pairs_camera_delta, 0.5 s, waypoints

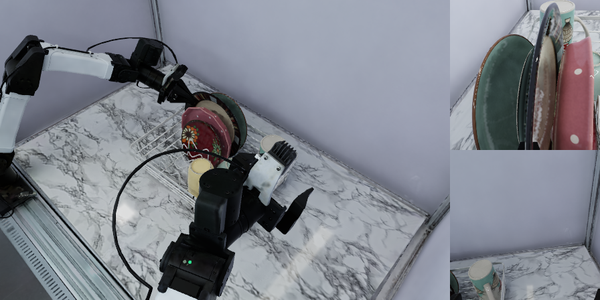R 102 44 619, 67 -44 60, 71 61 -35, 93. L -101 -153 1078, 88 48 3, -39 74 -55, 5. Camera 865, 0 -68 -73

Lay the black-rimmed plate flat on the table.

R: position x=+0 y=+0 z=+0 | L: position x=-6 y=-16 z=-28 rotation rx=+4.8 ry=+2.4 rz=-2.3 grip=-5
